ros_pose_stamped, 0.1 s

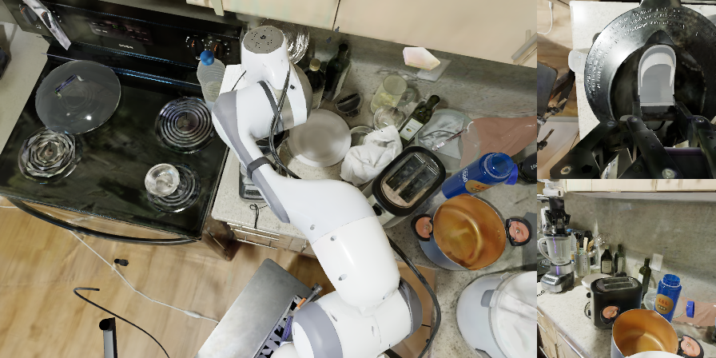R 435 456 369, 1 -1 -100, 91 41 0, 39. Camera 107 213 1213, 24 18 -95, 58 -81 0
pose: {position: {x: 0.4353, y: 0.4556, z: 0.3690}, orientation: {x: 0.544, y: 0.839, z: -0.001, w: 0.004}}
gripper: {position: 0.0387}

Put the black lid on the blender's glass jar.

pose: {position: {x: 0.4351, y: 0.4564, z: 0.3681}, orientation: {x: 0.541, y: 0.841, z: 0.000, w: 0.000}}
gripper: {position: 0.0573}
